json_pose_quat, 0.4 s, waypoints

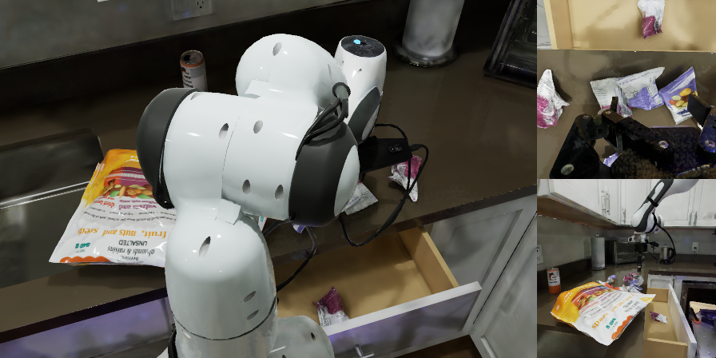R 445 -233 109, 2 2 -100, -23 97 2, 87. Camera -316 -5 1047, 64 -7 -76, -12 -99 0
{"arm": {"position": [0.445, -0.233, 0.109], "rotation": [0.009, -0.117, 0.993, 0.010], "gripper": 0.087}}

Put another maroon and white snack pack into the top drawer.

{"arm": {"position": [0.512, -0.252, 0.103], "rotation": [-0.001, -0.137, 0.991, 0.000]}}
